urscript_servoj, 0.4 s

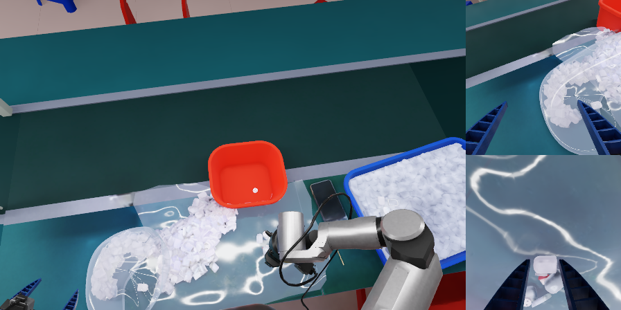R joints -70 -64 95 -117 118 -57 -55, 275 -202 16, 0 -1 -100, -68 73 -1, 39. L joints 31 25 56 -124 -88 -77 -35, 251 418 207, 76 -31 -57, -40 -92 -4, 102. Camera 142 -36 1115, 42 -7 -90, -16 -99 0
servoj([-1.2234, -1.1196, 1.6626, -2.0423, 2.0636, -0.9936, -0.9550]) # right
rq_move(157) # right
servoj([0.5367, 0.4319, 0.9759, -2.1634, -1.5324, -1.3410, -0.6045]) # left
rq_move(0) # left

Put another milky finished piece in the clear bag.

servoj([-1.2197, -1.1176, 1.6638, -2.0366, 2.0662, -0.9872, -0.9593]) # right
rq_move(255) # right
